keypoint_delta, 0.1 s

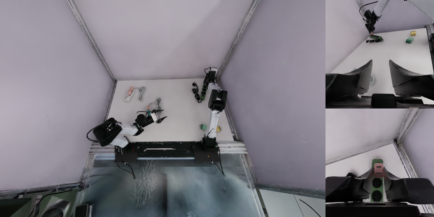R 430 876 834, 29 47 83, 94 0 -33, 26. L -19 788 414, 89 -6 44, 44 30 -85, 48. Camera 958, -3 86 50, 100 4 0

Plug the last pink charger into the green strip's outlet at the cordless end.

R499519495512507491484507501 L500500500502501496498499504
